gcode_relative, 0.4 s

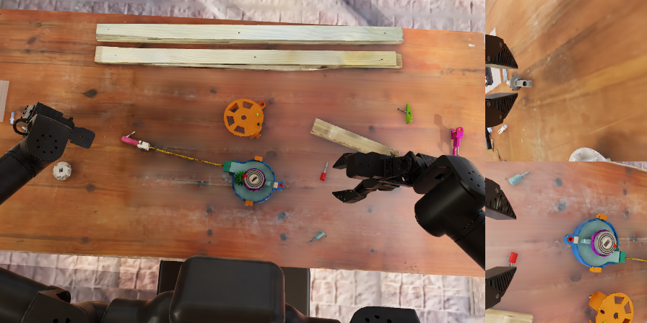R 338 -251 130, 0 42 -91, 100 1 0, 62. L 443 598 43, 19 65 -74, -96 26 -1, 33. Camera 141 -22 1122, 22 2 -97, 7 -100 0

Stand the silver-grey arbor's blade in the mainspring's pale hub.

T1 G91 G1 X0.0 Y0.0 Z0.0 A0.0 B0.0 C0.0 S62.9
T2 G91 G1 X1.8 Y8.8 Z-13.7 A0.8 B0.1 C-0.3 S28.3
